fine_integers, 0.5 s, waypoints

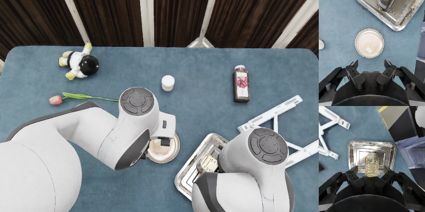R 341 -186 128, 1 -1 -100, -87 49 -1, 85. L 410 58 105, 0 -1 -100, -100 0 0, 85. Camera 236 2 843, 38 3 -93, 10 -99 1
34096,-18623,12795,-15798,27109,-165,8495,41046,5833,10527,22173,-22209,88,8492

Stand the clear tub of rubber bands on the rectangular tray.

33939,-18527,11982,-15591,27286,-14,8495,41342,5493,9758,22249,-22245,67,8492
